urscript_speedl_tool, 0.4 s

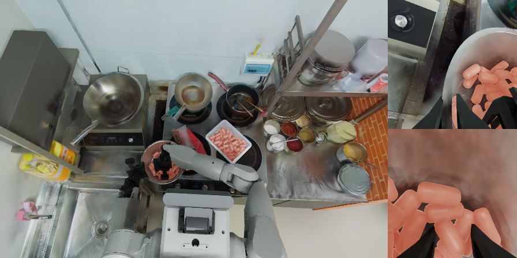R -180 1384 323, -27 91 -31, -94 -31 -10, 37. L -274 1311 345, 12 60 79, 93 -34 12, 13. Camera 1408, 2 92 40, 100 -2 0

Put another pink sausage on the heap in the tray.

speedl(in_tool([0.000, 0.000, 0.002, 0.01, 0.01, 0.00]), a=5) # right
rq_move(199) # right
speedl(in_tool([0.000, 0.000, 0.000, 0.00, 0.00, 0.00]), a=5) # left
rq_move(232) # left
